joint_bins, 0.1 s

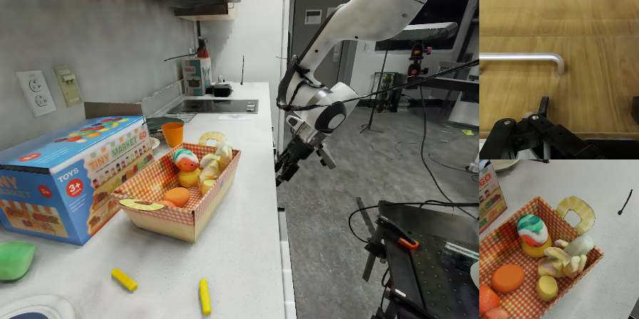R joints -26 25 3 -129 94 161 -130, 527 -214 128, 51 15 -85, -28 96 0, 84. Camera 375 451 546, 34 -82 -46, -93 -38 -2

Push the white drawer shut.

126 123 127 122 128 126 126 243
